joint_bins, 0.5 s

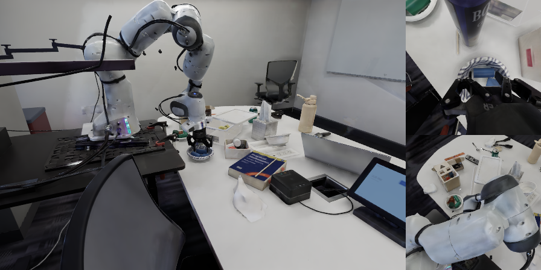R joints -38 58 29 -145 28 207 77, 385 -13 28, 16 17 -97, 80 -60 3, 71. Camera -42 -1002 580, 37 84 -39, 92 -40 0

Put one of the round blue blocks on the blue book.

128 127 126 127 121 128 132 58
